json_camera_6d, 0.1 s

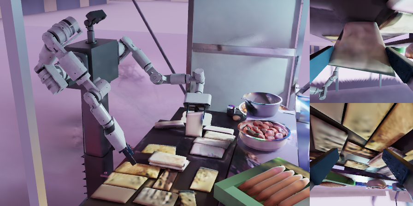R -99 232 1454, 49 78 38, -18 -34 92, 75. L 235 76 1993, -19 66 -72, 98 7 -20, 86. Camera 847, 0 -94 -34
{"right": {"position": [-0.099, 0.232, 1.454], "rotation": [-0.854, 0.520, 0.027, -0.177, -0.338, 0.924], "gripper": 0.075}, "left": {"position": [0.235, 0.076, 1.993], "rotation": [0.082, 0.747, 0.660, 0.978, 0.068, -0.197], "gripper": 0.086}}

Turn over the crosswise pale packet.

{"right": {"position": [-0.099, 0.232, 1.454], "rotation": [-0.855, 0.519, 0.028, -0.176, -0.340, 0.924], "gripper": 0.074}, "left": {"position": [0.236, 0.081, 2.003], "rotation": [0.088, 0.714, 0.695, 0.978, 0.070, -0.196], "gripper": 0.083}}
